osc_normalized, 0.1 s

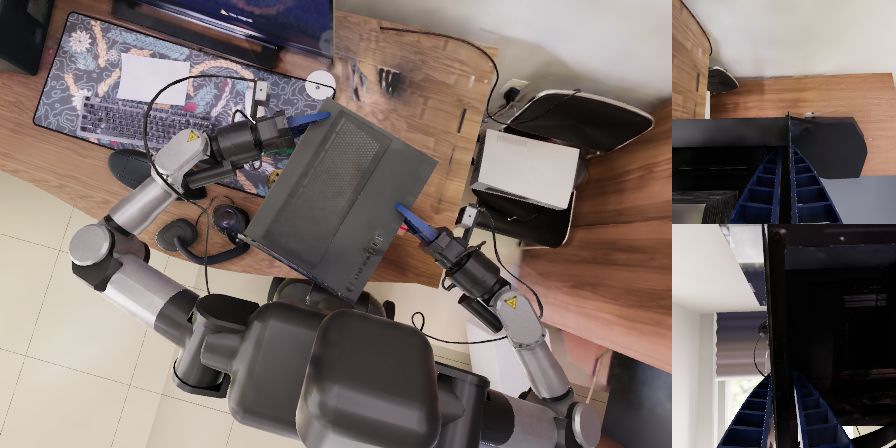R 317 -58 366, 46 89 -2, -2 -1 -100, 20. L 465 145 373, 53 -85 1, 0 1 100, 8. Camera 215 54 1076, 6 1 -100, 26 -96 0

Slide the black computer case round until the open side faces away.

[0.000, 0.000, 0.000, 0.000, 0.007, 0.004, 1.00, -0.014, 0.028, 0.001, 0.000, 0.000, 0.000, 1.00]
